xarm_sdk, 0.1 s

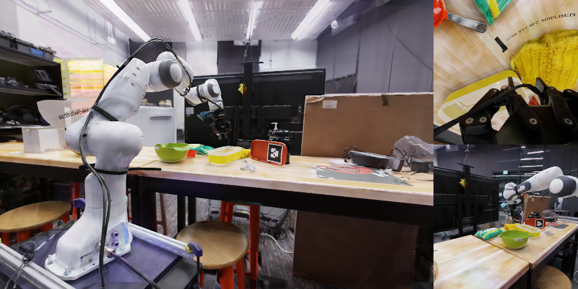R 725 -61 125, 3 -23 -97, 89 -43 13, 43. Camera -382 -568 234, 89 44 -13, 45 -89 1
arm.set_servo_cartesian([724.6, -61.3, 125.0, 172.5, 11.2, 62.7])
arm.set_gripper_position(415)

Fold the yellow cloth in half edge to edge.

arm.set_servo_cartesian([724.8, -58.4, 78.3, 171.9, 12.8, 59.5])
arm.set_gripper_position(425)
